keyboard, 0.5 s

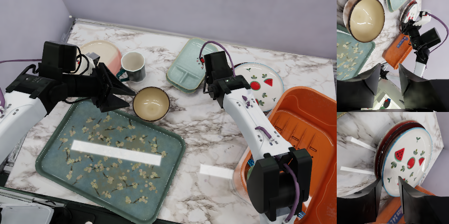R 224 686 344, 38 76 52, 74 -59 32, 37. L -120 552 261, 74 61 28, 49 -77 41, 43. Camera 751, -1 93 36, 100 1 0

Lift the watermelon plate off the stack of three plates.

R> d2 L> x1
